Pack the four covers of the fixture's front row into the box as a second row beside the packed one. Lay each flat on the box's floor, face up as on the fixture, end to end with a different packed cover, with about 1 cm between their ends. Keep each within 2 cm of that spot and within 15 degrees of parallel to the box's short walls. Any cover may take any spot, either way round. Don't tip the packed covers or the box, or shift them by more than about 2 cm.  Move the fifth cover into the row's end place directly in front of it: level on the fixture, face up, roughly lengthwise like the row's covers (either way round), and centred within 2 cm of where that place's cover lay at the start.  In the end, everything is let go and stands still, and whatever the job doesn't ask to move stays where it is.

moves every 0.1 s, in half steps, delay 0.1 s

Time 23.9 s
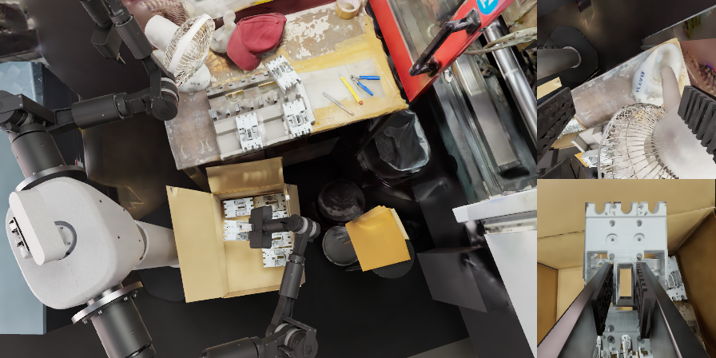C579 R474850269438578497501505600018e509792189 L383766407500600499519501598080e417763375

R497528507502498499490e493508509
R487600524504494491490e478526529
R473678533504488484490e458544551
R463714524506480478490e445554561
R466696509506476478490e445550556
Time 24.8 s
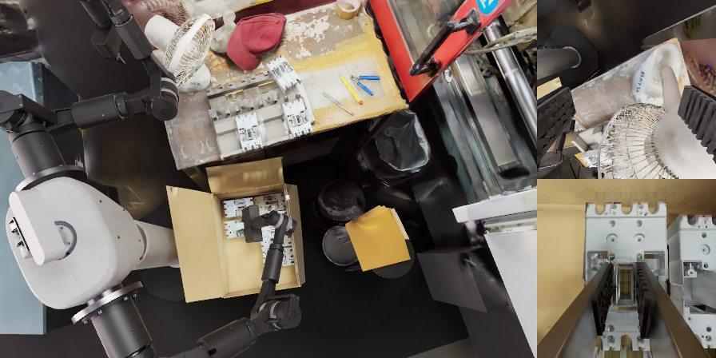C579 R469898275454589494486500599018e498802200 L383766407500600499519501598080e417763375

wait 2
R501504502
R503508505
R502508508
R500506507498502501490
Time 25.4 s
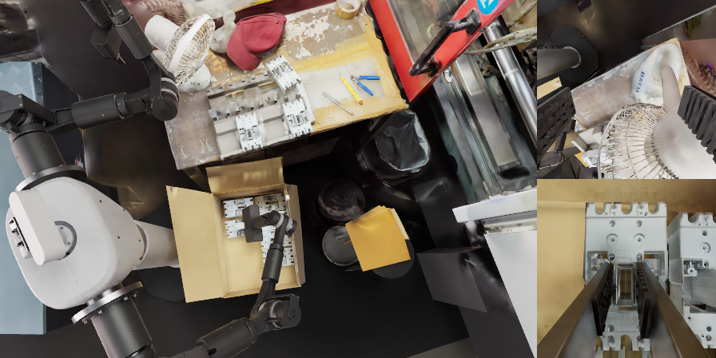C579 R469899276454589494486499599018e498802201 L383766407500600499519501598080e417763375

R500506507
R501506509
R500504507
R499504505
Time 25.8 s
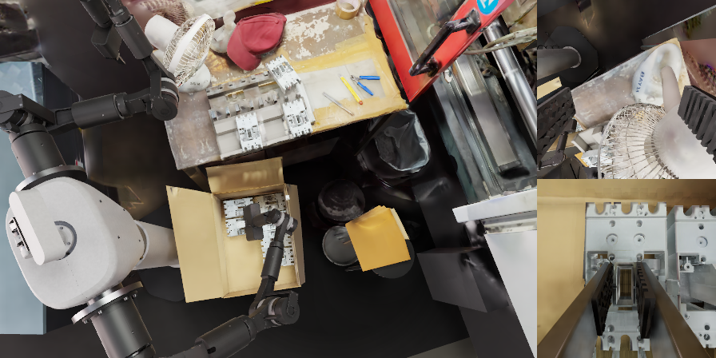C579 R470900277454589494487500599018e497802203 L383766407500600499519501598080e417763375

R499504503
R498504501
R498500501499500498514
R498496501499500498511
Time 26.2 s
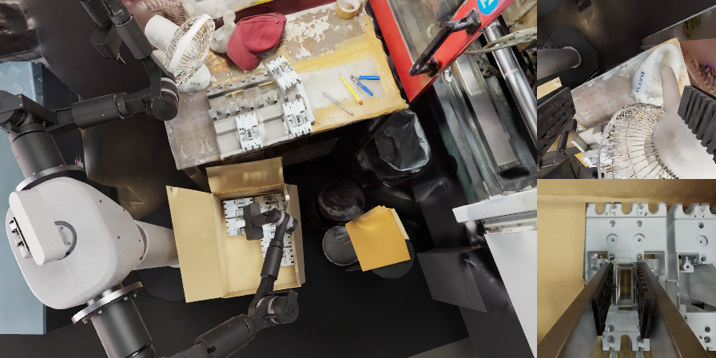C579 R470901278454589494487500599022e496802204 L383766407500600499519501598080e417763375

R500480500500498500506
R500464500
R505438504502500499537
R507416508502500499537
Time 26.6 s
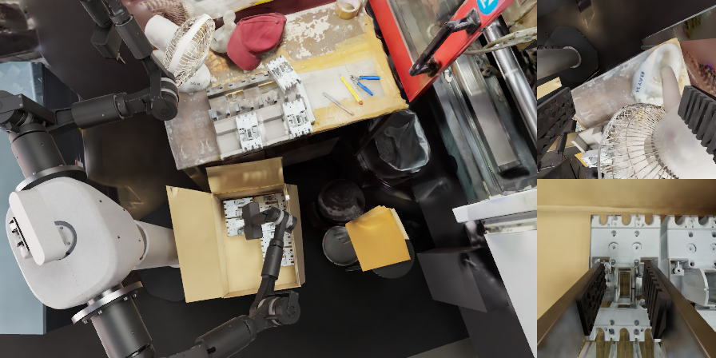C579 R469893278454589493486500599045e499800203 L383766407500600499519501598080e417763375

R521408527503508498521
R529408545503514498500
R532406553505518497500
R532408558507522496500
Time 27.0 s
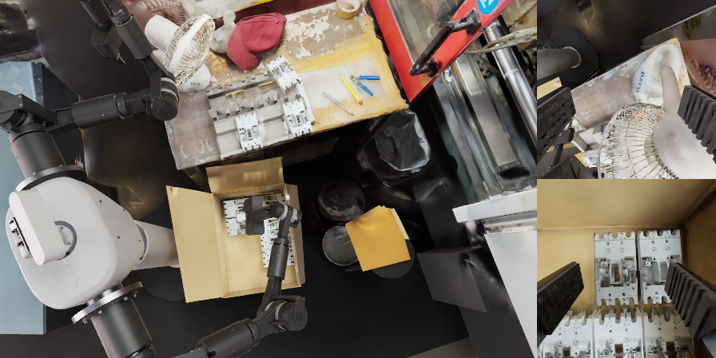C579 R473874285455589499496499600066e504792203 L383766407500600499519501598080e417763375

R534408557508522498500
R534408557506522499500
R534408557505524497500
R533408555507522496500
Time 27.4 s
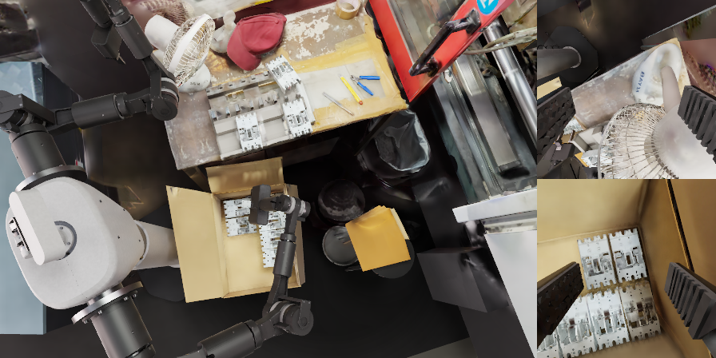C579 R479856297457590511514495599066e508784204 L383766407500600499519501598080e417763375

R531408556507522496500
R531408556507522496500
R531408556508522498500
R531406556506522499500
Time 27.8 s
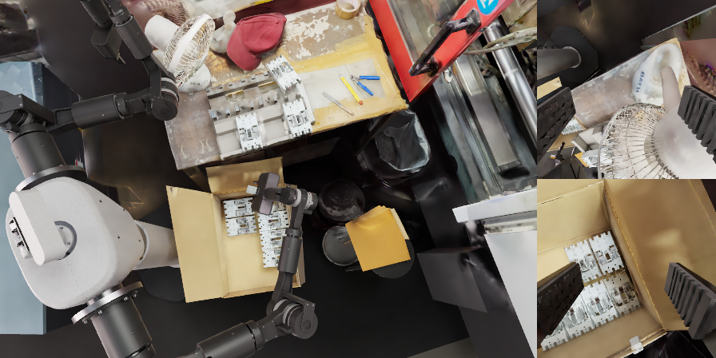C579 R486837308461590522530490595066e510775207 L383766407500600499519501598080e417763375

R529414553505520497500
R527420549505518497500
R515454529503510498500
R503484510
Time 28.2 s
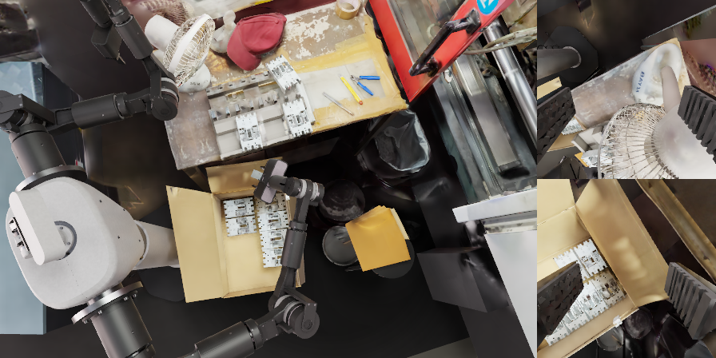C579 R491821317466589530541486590066e511768211 L383766407500600499519501598080e417763375

hold
hold
R511496519502508499500e496498509
R541484569506528494500e486490534
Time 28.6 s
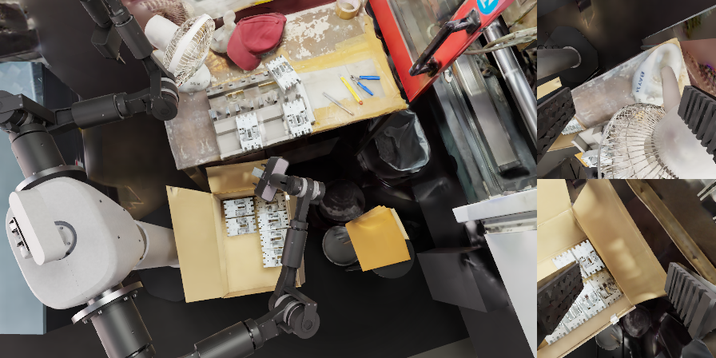C579 R491821318467589530543486589066e510766214 L383766407500600499519501598080e417763375

R573464622511548491500e472478563
R591446653515564491500e458466586
R593438659518570491500e447460595
R582438645520568495500e440458594
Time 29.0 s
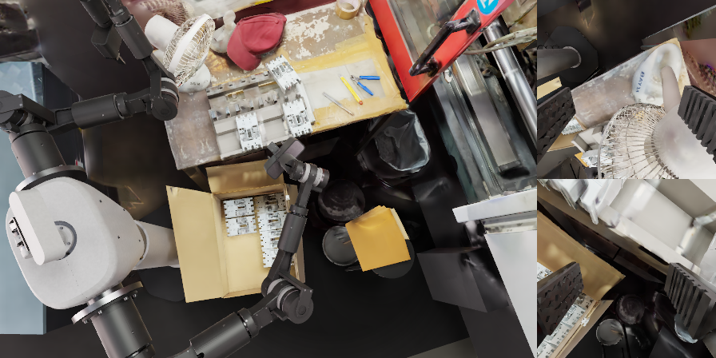C579 R512813347492587549577474559066e503762227 L383766407500600499519501598080e417763375

R560446620518558499500e438460584
R538462587513542499500e445466568
R513476553507524500500e465478542
R501490521503508501500e484490516
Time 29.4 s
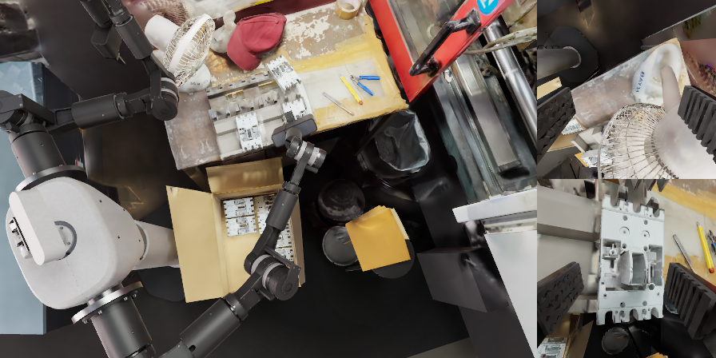C579 R522805365511582557591469528066e494756240 L383766407500600499519501598080e417763375

R496496505
hold
hold
hold
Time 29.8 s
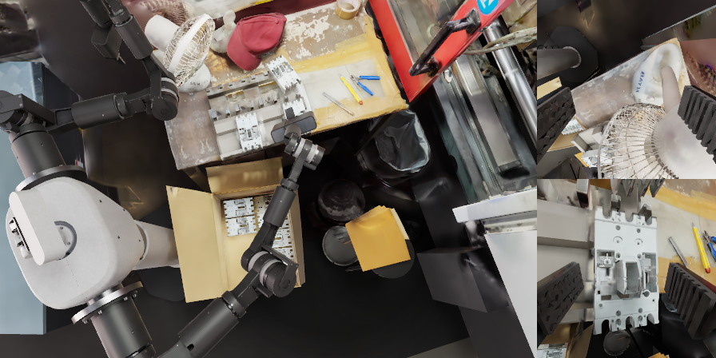C579 R522805366511581557591469527066e492755241 L383766407500600499519501598080e417763375

R499506503
R499512505
R497516507
R496516505501500497500
R497516502
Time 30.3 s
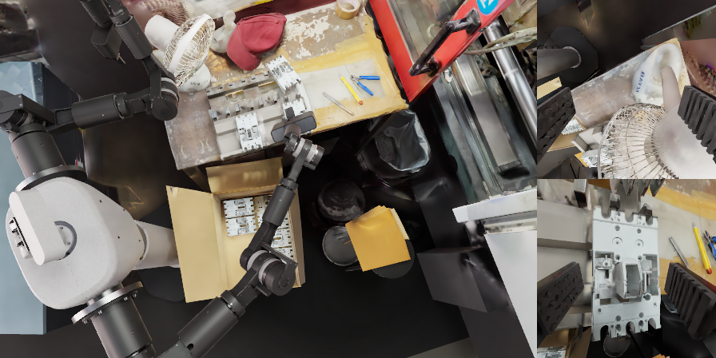C579 R522807367512581557591468526066e492755242 L383766407500600499519501598080e417763375

R498516501
R500514500
R498512501
R498512501
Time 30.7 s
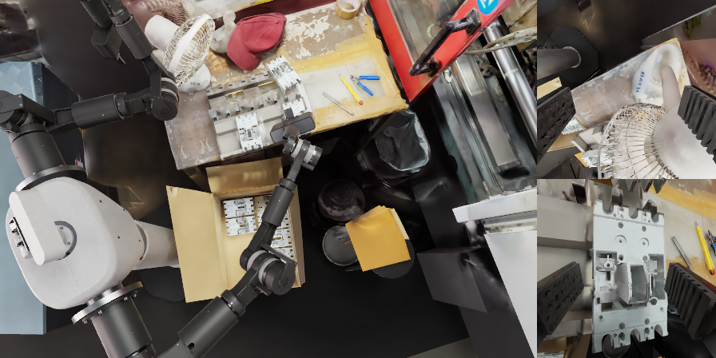C579 R522809367512581558591468526066e492757242 L383766407500600499519501598080e417763375

R498512501
R498514501
R498512501
R498510501
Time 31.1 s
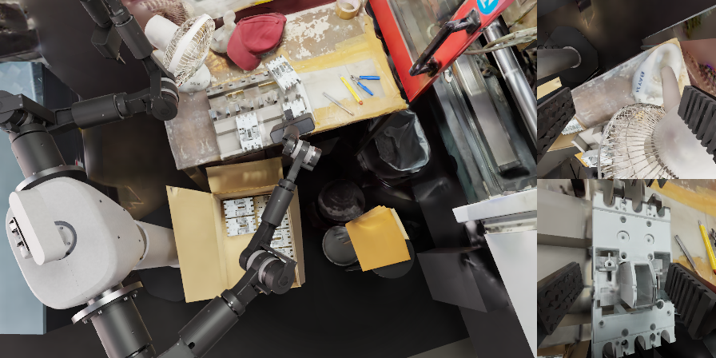C579 R522812367512581558591468526066e491758242 L383766407500600499519501598080e417763375

R500506500
R500502500500500500460
R500500500500500500460
R500502500500500500460
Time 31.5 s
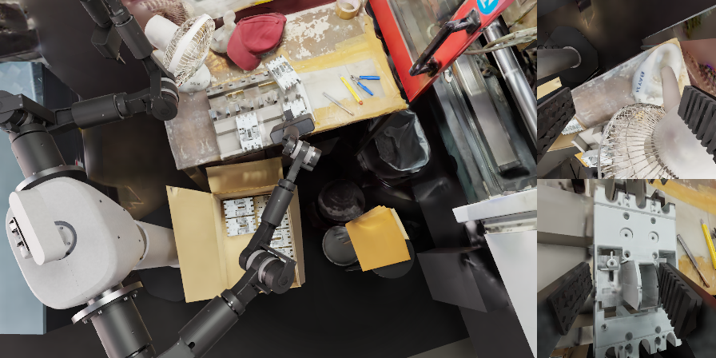C579 R522813367512581558591468526052e491758242 L383766407500600499519501598080e417763375

R498500501500500500460
R498500501500500500460
R500484500
R500466500
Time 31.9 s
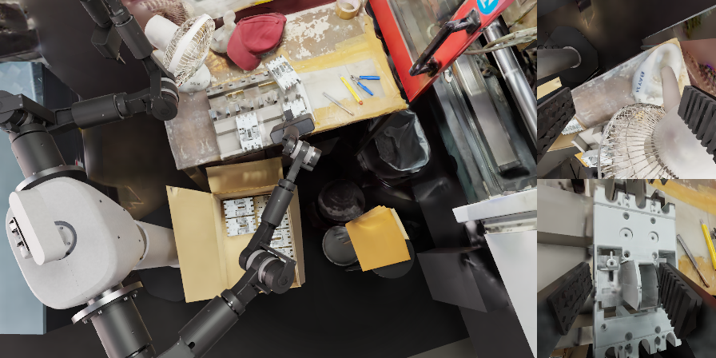C579 R521813367512581557591468527052e491757242 L383766407500600499519501598080e417763375

R501442497
R500424496500498500490
R501422474500484500490
R501428451498472501490
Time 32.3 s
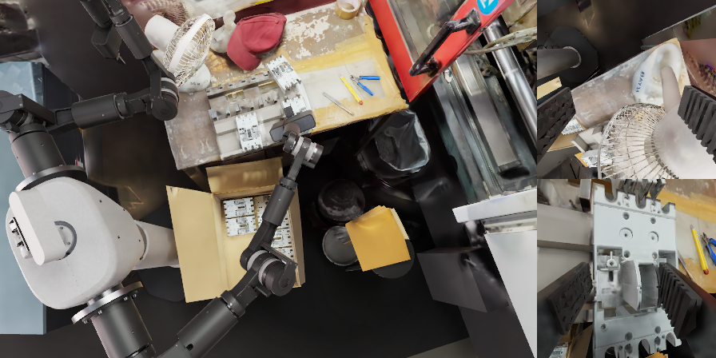C579 R520800365508582557590469532051e494753240 L383766407500600499519501598080e417763375

R508440432498470501490
R507446426500468500490
R507452426500470500490
R507456430498472501490
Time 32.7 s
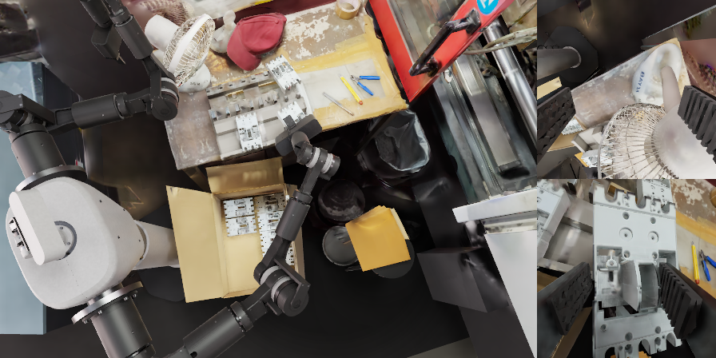C579 R519788350494582556579470553052e502752231 L383766407500600499519501598080e417763375

R507474461498484501490
R507490489
hold
hold
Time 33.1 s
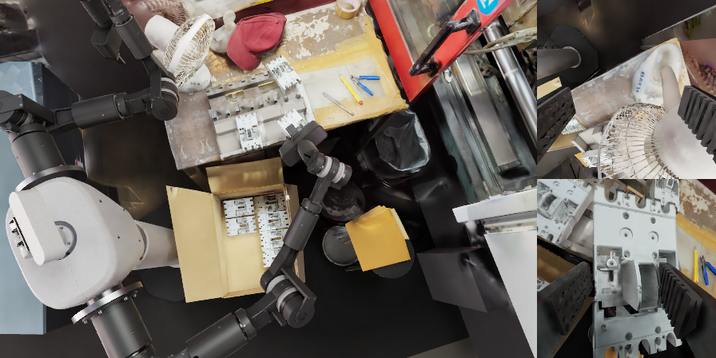C579 R520785345489583555575471559052e507752225 L383766407500600499519501598080e417763375

hold
R502512492500498500490e505510492
R508548467500488496490e517532469
R513596432497476490490e530560438
R507646391491464489490e536584409
R488684356489454490490e536602381
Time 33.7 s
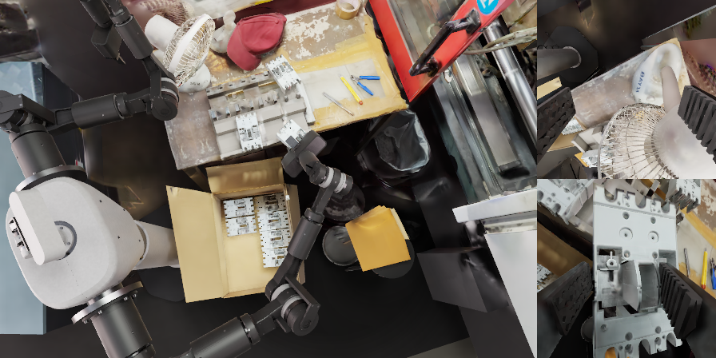C579 R521801333485584552561467572051e510762214 L383766407500600499519501598080e417763375

R459708322487448494490e529610357
R425718293485442498490e514608340
R393710273486440504490e500598332
R369684264488440512490e488580332
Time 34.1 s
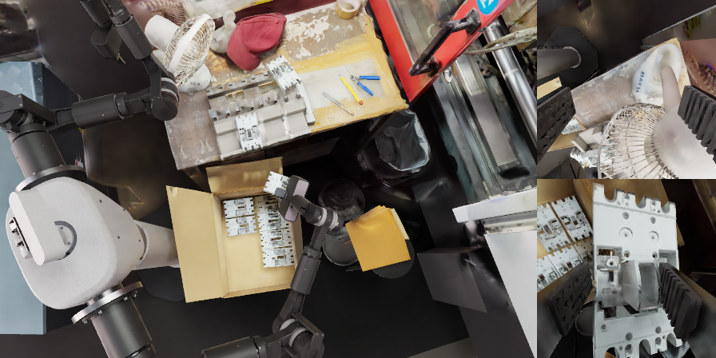C579 R506842294469589534523472593051e514781186 L383766407500600499519501598080e417763375

R358648270490444518490e480560345
R363608298492454519490e475542368
R387570342494466517490e477526399
R430538402496482512490e485512439
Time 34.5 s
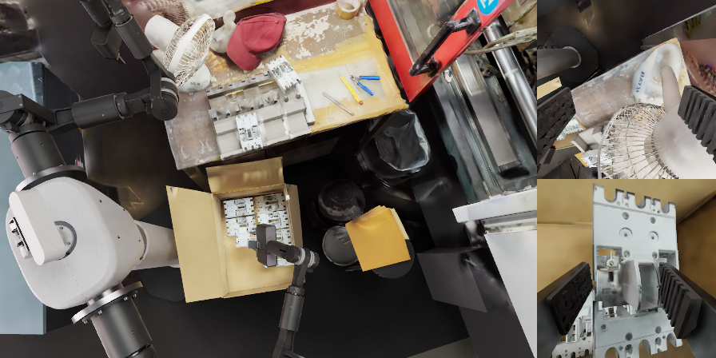C579 R478867254449585515491477597051e511791161 L383766407500600499519501598080e417763375

R474514460499494505490e494504474
R494504490
hold
hold
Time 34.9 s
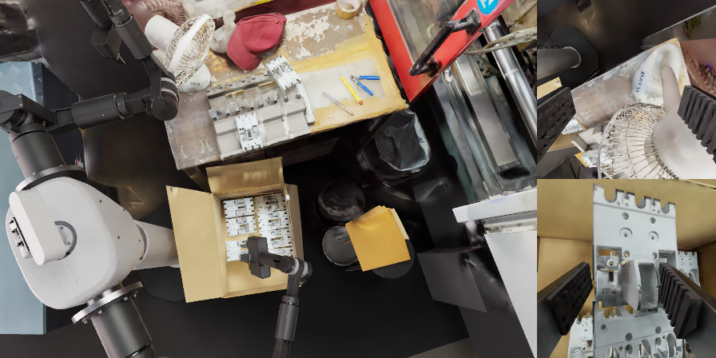C579 R475868249447584513489478597051e508795156 L383766407500600499519501598080e417763375

hold
R499538510504502500490e490518503
R492628526512502497490e466556513
R480700521515502494490e444584519
R469672502509500495490e448572515
R474580492e474536506
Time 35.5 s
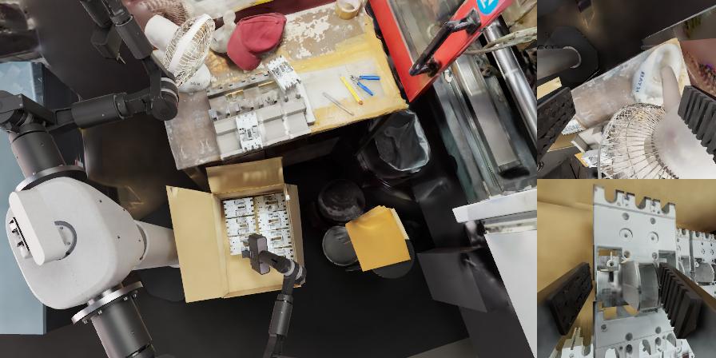C579 R473899252451585521489470595051e502803158 L383766407500600499519501598080e417763375

R487518498
hold
hold
hold
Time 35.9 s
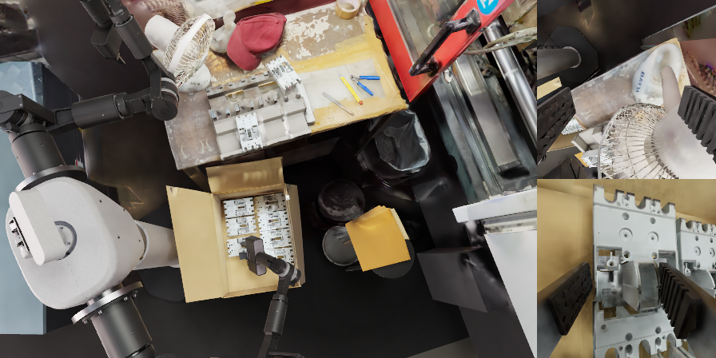C579 R472901252451584521489469594051e500807159 L383766407500600499519501598080e417763375

hold
R502504503
R503508505
R501508506
R501508506
R501506506
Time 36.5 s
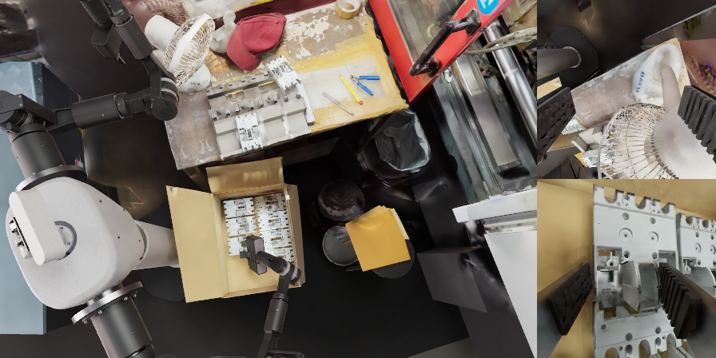C579 R473903254451585522488469594051e499807160 L383766407500600499519501598080e417763375

R502506508
R500504504
R499504503
R500502500502500499514
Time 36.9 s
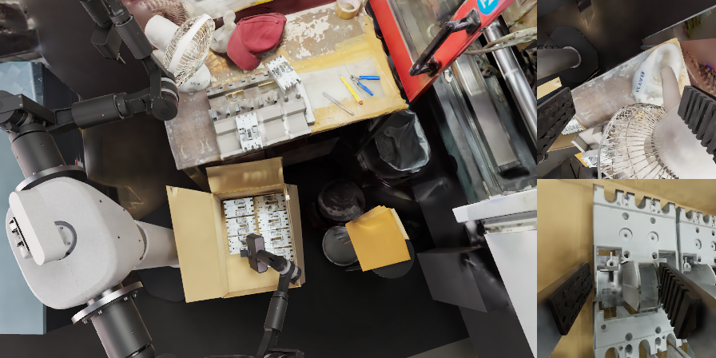C579 R473903255451584522489469594051e499808161 L383766407500600499519501598080e417763375

R500498500502500499511
R499480498500500500507
R501462497
R505438513500504500469
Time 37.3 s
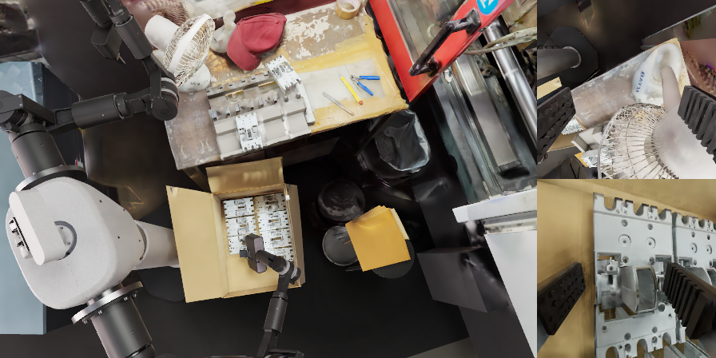C579 R472900255451584522489469594063e500806160 L383766407500600499519501598080e417763375

R507420528498508501469
R510414552497516502484
R514416571496526500500
R515418580496528500500
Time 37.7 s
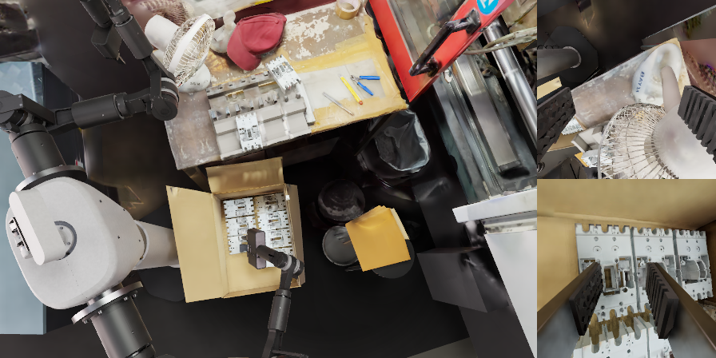C579 R474883264453584526503472596034e505801163 L383766407500600499519501598080e417763375

R513418581496528500500
R511418582494528501500
R510418580494528501500
R511416582496528500500
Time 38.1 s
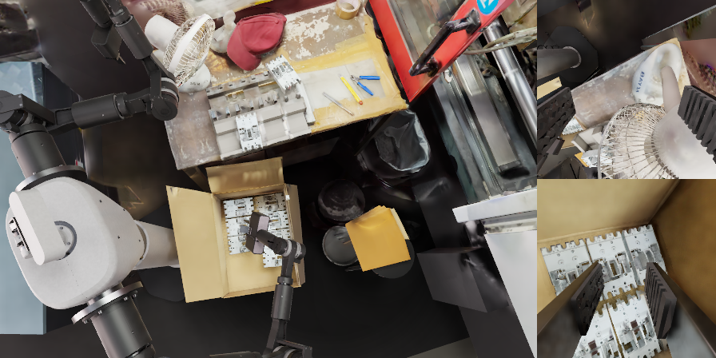C579 R476867280457585531525478594033e508796172 L383766407500600499519501598080e417763375

R510416580497528502500
R510416580497528502500
R510416580496528500500
R511416582496528500500
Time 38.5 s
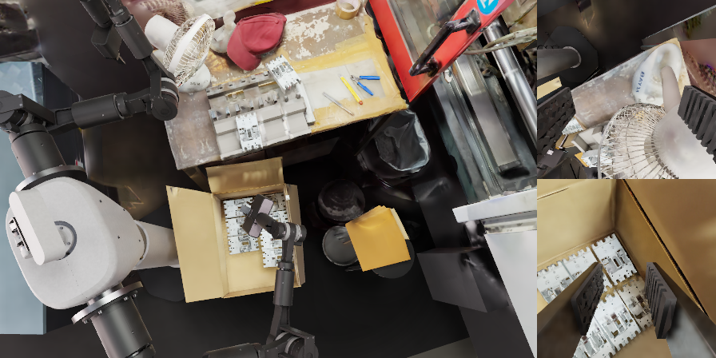C579 R478850296463586536546483587033e511790184 L383766407500600499519501598080e417763375

R511416582494528501500
R510416580494528501500
R509414581496528500500
R509414581496528500500
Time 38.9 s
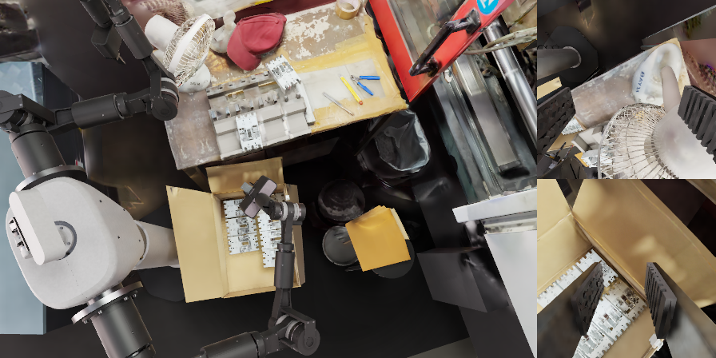C579 R481833312471587539564488576033e511781199 L383766407500600499519501598080e417763375

R509416581497528502500
R509416581495528503500
R509416581494528501500
R506420576496526500500
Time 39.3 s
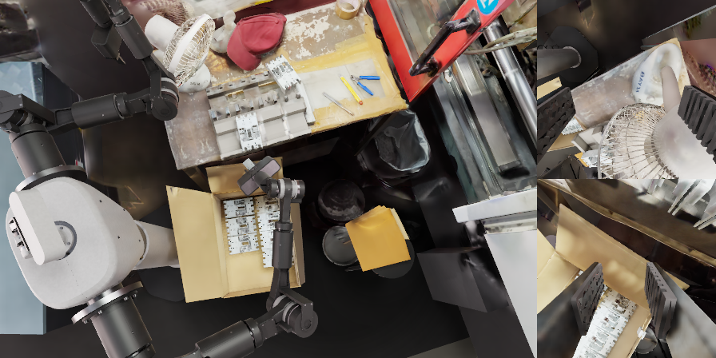C579 R483817327478589540580493560033e509770214 L383766407500600499519501598080e417763375

R504426570496524500500
R500456539498514501500
R497482514
hold
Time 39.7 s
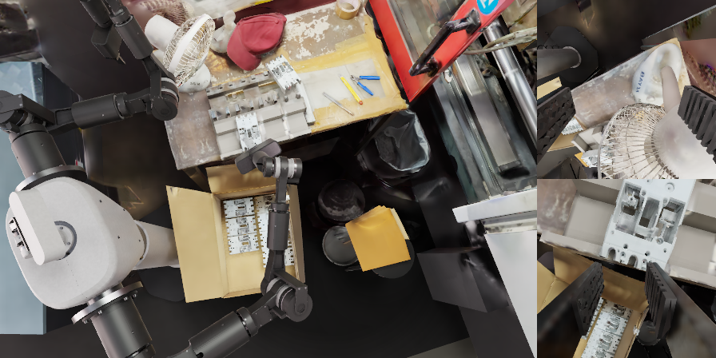C579 R484807337482589542586494551033e505762224 L383766407500600499519501598080e417763375

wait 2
R497502511498504501500e494492513
R493500539495518503500e477474539
R487498568490532503500e457456568
R482494578489538502500e442446583
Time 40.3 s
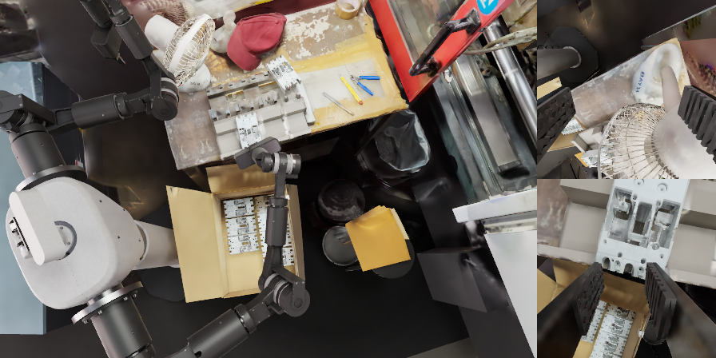C579 R483808343485590540592499538033e501759230 L383766407500600499519501598080e417763375

R478492572491534501500e442448574
R485494549496522500500e457464549
R490496522499508498500e480484521
R496498505
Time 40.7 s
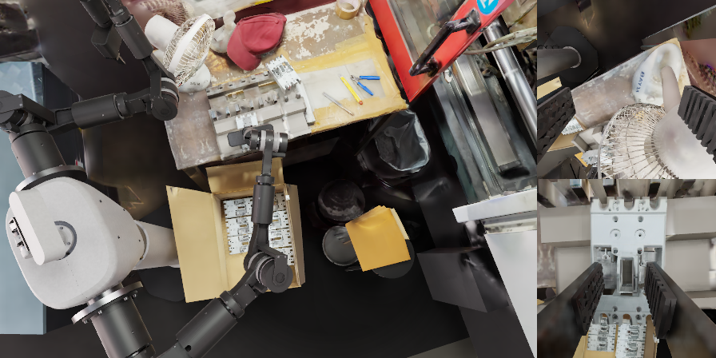C579 R481807353491592538598500522033e494751240 L383766407500600499519501598080e417763375

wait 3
R500504500
R500508500
R501510502
R501510502502502499500
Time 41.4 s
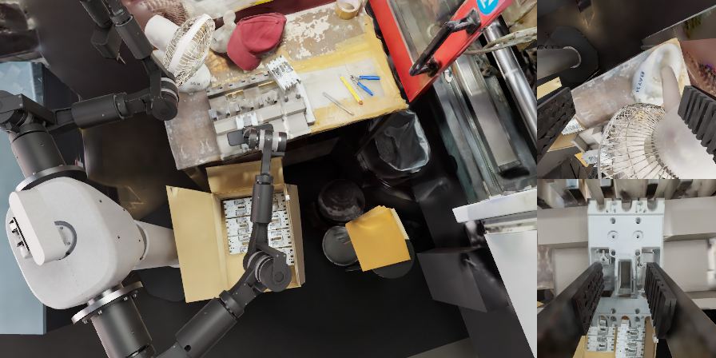C579 R481807354492592539598500521033e493751241 L383766407500600499519501598080e417763375

R498512501
R498514501
R500514500
R500512500
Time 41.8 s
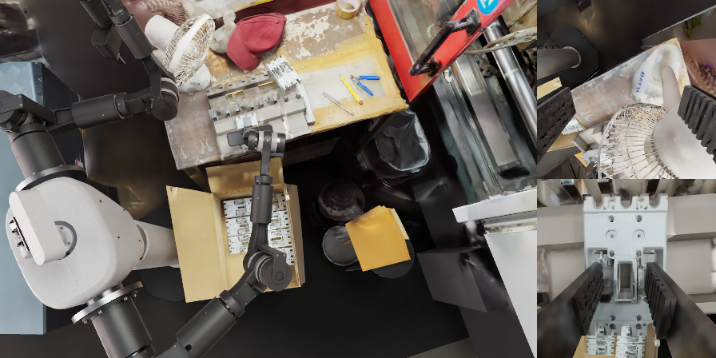C579 R481810354492592539598499521033e493753240 L383766407500600499519501598080e417763375

R500508500
R500506500
R500504500500500500467
R500502500500500500467
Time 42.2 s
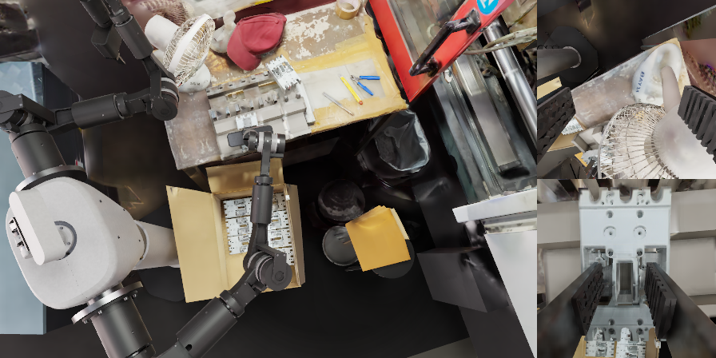C579 R481811354492592539598499520018e493753240 L383766407500600499519501598080e417763375

R500500500500500500483
R500500500500500500483
R500500500500500500483
R500484500
R500468500
R502442499500498500490
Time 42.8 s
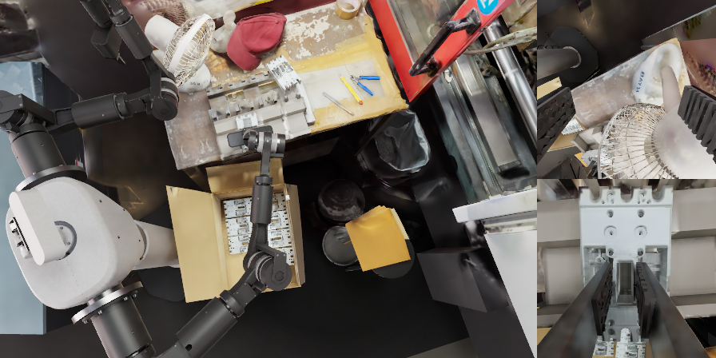C579 R481810354493592539598499521018e493752240 L383766407500600499519501598080e417763375

R503424498500496500490
R513426483500484500490
R520436467499472503490
R533448457499468503490
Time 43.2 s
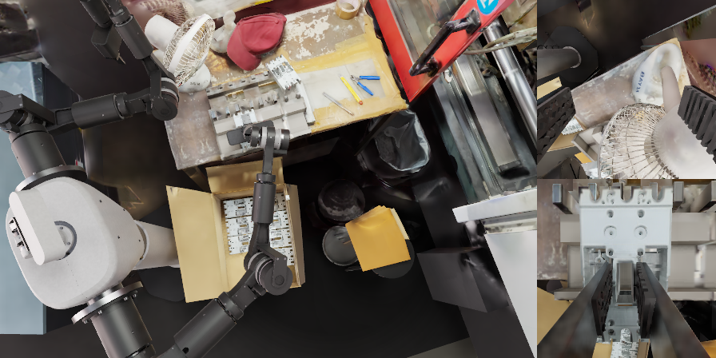C579 R482796350487592536594500533018e495745239 L383766407500600499519501598080e417763375

R537454452499468503490
R538456450498470504490
R538458450498472504490
R523474472501486502490
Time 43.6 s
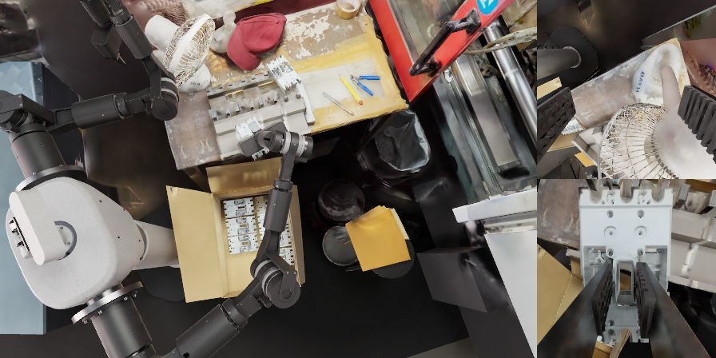C579 R489787339476592530583503555018e499742235 L383766407500600499519501598080e417763375

R509490492
hold
hold
hold
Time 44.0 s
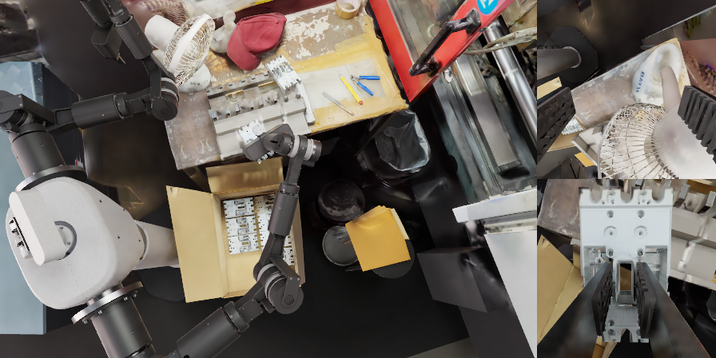C579 R490786338476592531583503556018e501742233 L383766407500600499519501598080e417763375

R506510494500498500490e502504496
R518540475499490498490e515524482
R535582446497482495490e531550458
R544622418497474495490e544576434
R545658387495468496490e549598410
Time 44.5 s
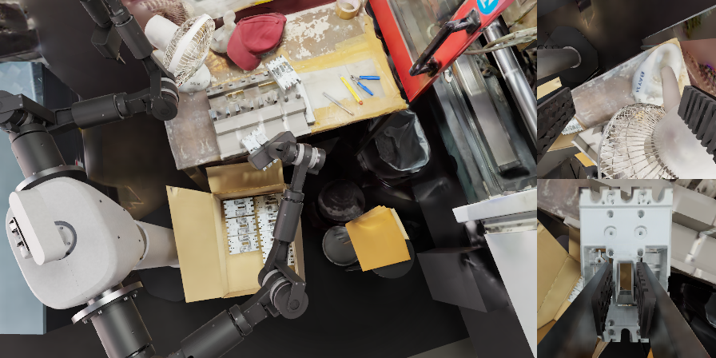C579 R496800329475593527574500567018e506751224 L383766407500600499519501598080e417763375

R536686357492462495490e546612389
R519702328490456499490e538618373
R493706304490454503490e524616357
R466700287490452506490e512610348
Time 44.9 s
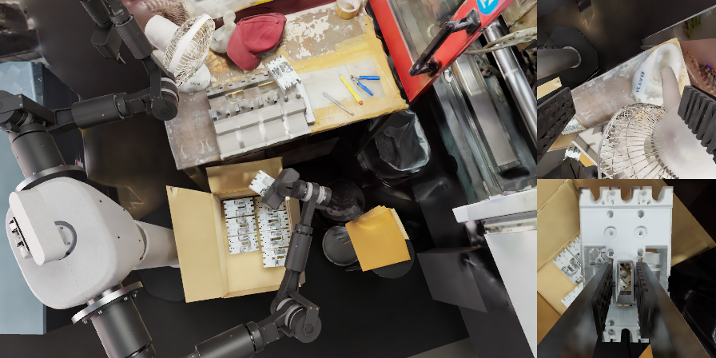C579 R499839297471595514549502587018e513772201 L383766407500600499519501598080e417763375

R442684278489450509490e499596349
R425656284489454513490e488580356
R418624300491460517490e482562369
R421592328495466515490e479544387
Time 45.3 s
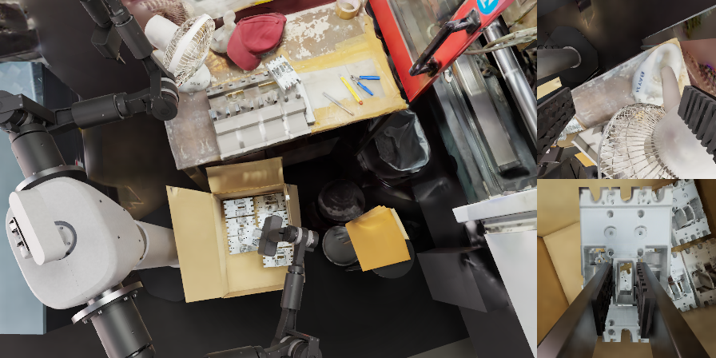C579 R486871254462592497514509599018e512788175 L383766407500600499519501598080e417763375

R436562368496474512490e482528415
R459534420496484509490e487516452
R482514466498494504490e495506480
R496502493
